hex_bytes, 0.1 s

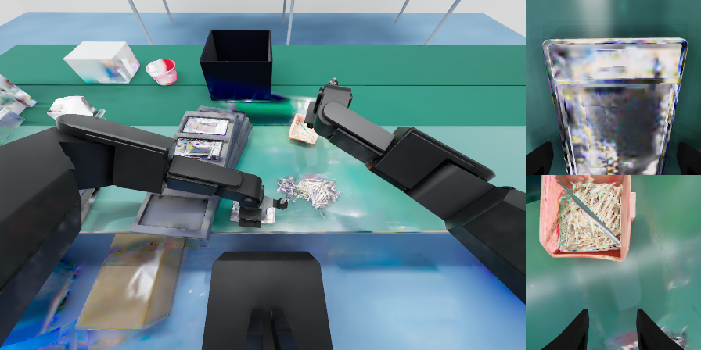R 189 407 419, 12 91 39, 95 1 -30, 34. L -32 556 173, -1 100 -1, -9 -1 -100, 89. Base. Camera 573, 0 87 49, 100 0 0

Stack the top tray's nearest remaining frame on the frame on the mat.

800800800800800800A837F38117F67F87E180C18F800800800
